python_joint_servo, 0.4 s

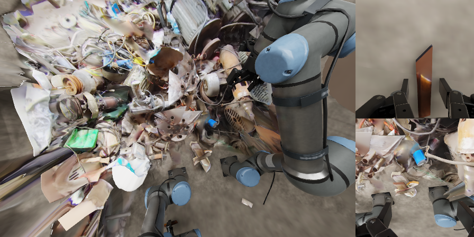R joints -70 -110 -49 -136 102 24, 490 -115 437, -45 6 -89, -14 -99 0, 88. L joints -267 -85 -148 -37 90 86, -306 326 16, 0 0 -100, 100 9 0, 44. Camera 385 222 913, 7 -10 -99, -18 -98 9
right.servo_j([-1.226, -1.922, -0.848, -2.366, 1.785, 0.428])
right.gripper.move(0.088)
left.servo_j([-4.665, -1.488, -2.579, -0.642, 1.573, 1.507])
left.gripper.move(0.044)

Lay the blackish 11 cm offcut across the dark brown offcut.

left.servo_j([-4.665, -1.488, -2.580, -0.642, 1.573, 1.499])
left.gripper.move(0.002)
